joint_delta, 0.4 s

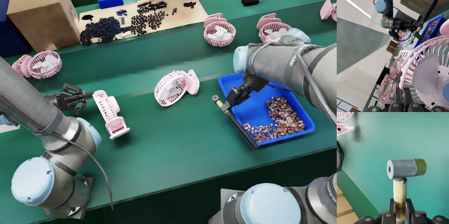R joints -83 -98 -122 -79 129 -43, 346 -228 123, -41 60 -69, 44 -53 -72, 16. L joints -23 -106 -135 -121 44 -118, 344 283 155, 36 -93 2, -44 -19 -87, 6. Camera -90 -110 776, 52 12 -85, 12 -99 -6

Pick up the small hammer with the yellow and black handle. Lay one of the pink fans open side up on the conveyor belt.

R603436419617646519484 L500500500500501500494
